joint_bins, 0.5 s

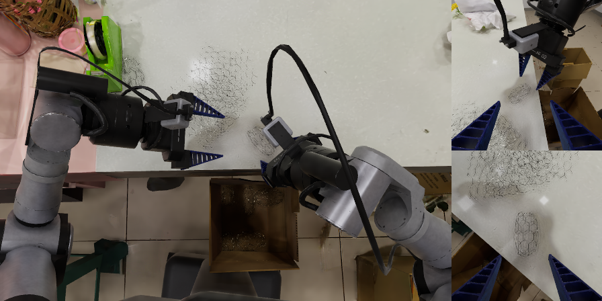R joints -38 -47 31 -132 -52 89 -71, 347 -88 53, 34 37 -87, 74 -68 0, 70. L joints -26 31 1 -112 90 85 138, 347 35 155, 6 -91 -42, -100 -7 0, 75. Camera 213 12 804, 16 1 -99, 11 -99 1

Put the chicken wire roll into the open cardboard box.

129 135 137 140 140 120 125 143 128 128 128 128 128 128 128 185
